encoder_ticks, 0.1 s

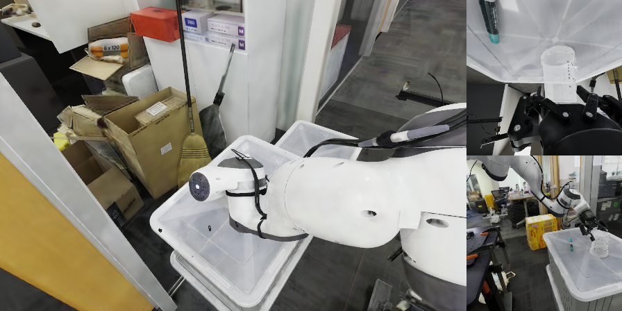R joints 38 85 -46 -73 -6 134 112, 707 -92 86, 8 -79 -61, 99 10 0, 89. Camera 389 405 729, 45 -56 -70, -81 -58 -5
2482,3014,1529,1219,1980,3572,3319,89

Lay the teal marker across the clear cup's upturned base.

2521,2958,1537,1170,1990,3554,3318,88
